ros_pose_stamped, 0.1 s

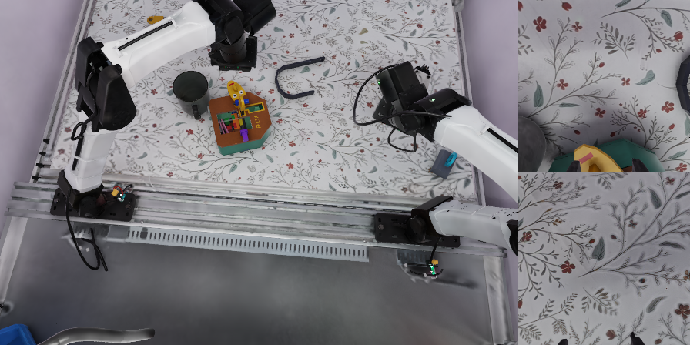R 263 -319 115, 52 -19 -84, -39 -92 -4, 39. L 356 69 125, 27 -1 -96, 3 -100 2, 32. Camera -154 -21 854, 31 2 -95, 8 -100 1
right_pose: {position: {x: 0.2635, y: -0.3192, z: 0.1151}, orientation: {x: 0.938, y: -0.195, z: 0.283, w: 0.040}}
right_gripper: {position: 0.0385}
left_pose: {position: {x: 0.3559, y: 0.0688, z: 0.1250}, orientation: {x: 0.990, y: 0.014, z: 0.138, w: 0.009}}
left_gripper: {position: 0.0315}

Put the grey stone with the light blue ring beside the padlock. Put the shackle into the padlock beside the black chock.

right_pose: {position: {x: 0.2414, y: -0.3636, z: 0.1197}, orientation: {x: 0.935, y: -0.201, z: 0.285, w: 0.062}}
right_gripper: {position: 0.0395}
left_pose: {position: {x: 0.3749, y: 0.0343, z: 0.1150}, orientation: {x: 0.981, y: -0.018, z: 0.192, w: 0.014}}
left_gripper: {position: 0.0324}
